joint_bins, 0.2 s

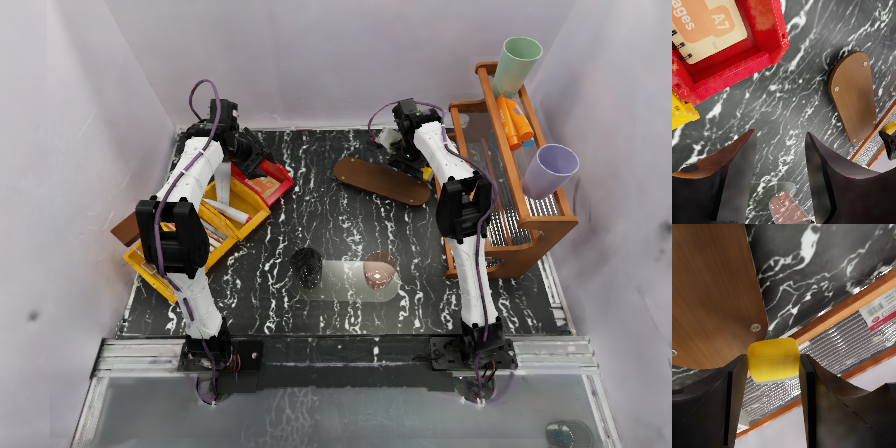R joints 15 142 136 -70 9 -46, 509 -228 77, 27 -11 -96, 82 -50 29, 41. L joints -4 112 101 -48 12 -49, 466 206 165, 49 -25 -83, 52 -68 51, 36. Camera -176 2 947, 50 2 -86, 0 -100 -2

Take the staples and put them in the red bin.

127 124 130 128 111 172 0 126 128 133 124 137 134 105
